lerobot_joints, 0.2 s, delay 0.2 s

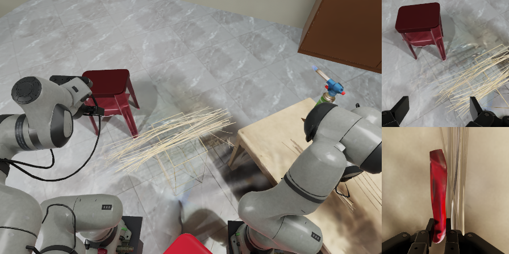R joints -28 25 -24 -138 25 158 -105, 275 -707 17, 1 0 -100, 51 -86 0, 20. L joints 6 -63 4 -160 1 126 7, 348 362 415, 49 1 -87, 1 -100 -1, 88. Camera -176 -32 1124, 56 1 -83, 4 -100 2
{"right_j1.pos": -27.8, "right_j2.pos": 24.6, "right_j3.pos": -23.9, "right_j4.pos": -137.5, "right_j5.pos": 25.4, "right_j6.pos": 157.7, "right_j7.pos": -105.4, "right_grip.pos": 23, "left_j1.pos": 6.2, "left_j2.pos": -63.5, "left_j3.pos": 4.3, "left_j4.pos": -160.3, "left_j5.pos": 1.3, "left_j6.pos": 125.5, "left_j7.pos": 7.0, "left_grip.pos": 100}

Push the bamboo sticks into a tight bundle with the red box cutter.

{"right_j1.pos": -28.6, "right_j2.pos": 24.9, "right_j3.pos": -23.3, "right_j4.pos": -137.3, "right_j5.pos": 24.7, "right_j6.pos": 157.9, "right_j7.pos": -105.0, "right_grip.pos": 0, "left_j1.pos": 6.2, "left_j2.pos": -63.5, "left_j3.pos": 4.3, "left_j4.pos": -160.3, "left_j5.pos": 1.3, "left_j6.pos": 125.5, "left_j7.pos": 7.0, "left_grip.pos": 100}
